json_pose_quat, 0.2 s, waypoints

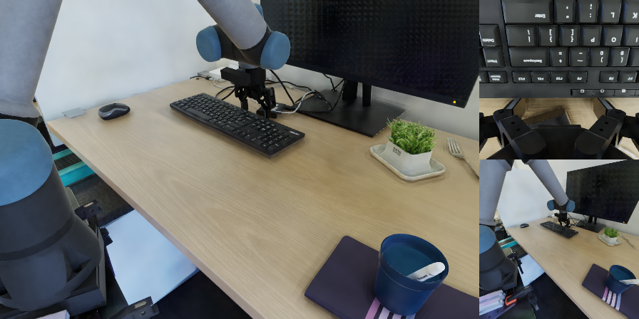R 529 379 12, 11 5 -99, -37 93 0, 85. Camera 163 -413 407, 31 78 -54, 93 -38 -2
{"arm": {"position": [0.529, 0.379, 0.012], "rotation": [0.057, -0.187, 0.981, 0.012], "gripper": 0.085}}

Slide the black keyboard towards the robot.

{"arm": {"position": [0.525, 0.376, 0.015], "rotation": [0.044, -0.191, 0.981, 0.010]}}
